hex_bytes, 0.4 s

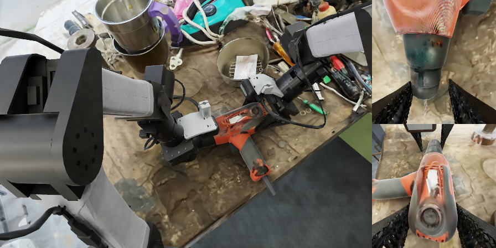R 23 637 355, -75 62 -25, -31 1 95, 69. L -140 643 291, 14 99 7, 34 2 -94, 57. Camera 677, -19 86 48, 98 22 0

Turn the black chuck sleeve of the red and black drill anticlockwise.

80080080080080080067D8008028038008008005EC
